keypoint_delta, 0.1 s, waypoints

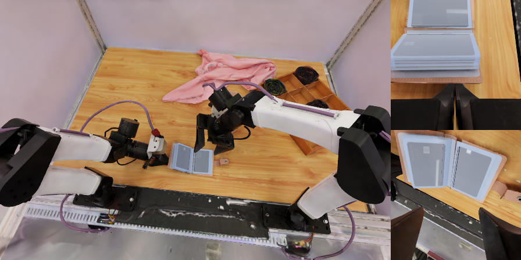R 35 618 288, -44 89 7, 90 44 6, 72. L -92 689 268, 91 41 -9, -9 -2 -100, 0. Camera 714, 0 86 50, 100 0 0

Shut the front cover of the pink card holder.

R530505496499496491479493519 L508489500499501502499501502
